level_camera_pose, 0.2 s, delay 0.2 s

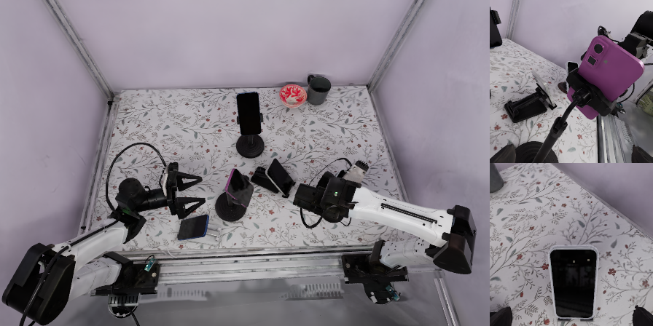R 305 782 327, 46 63 62, 79 1 -61, 94. L -129 771 310, 97 3 23, 22 -41 -88, 94. Camera 971, 0 89 46, 100 -1 0
R576696332546563562579501439094 L468693328597503523522459412094

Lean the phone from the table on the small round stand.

R576695331547565560579500439094 L468693327597503523522459412094
